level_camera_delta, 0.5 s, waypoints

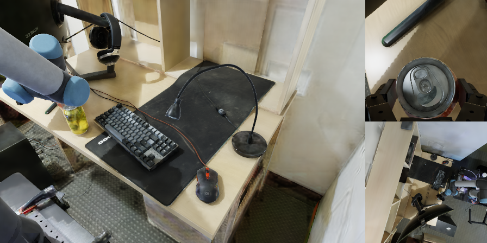R -466 513 752, -29 86 41, 81 0 58, 61. Camera 627, -1 65 76, 100 2 0

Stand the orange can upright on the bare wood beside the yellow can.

R500508499500499500524
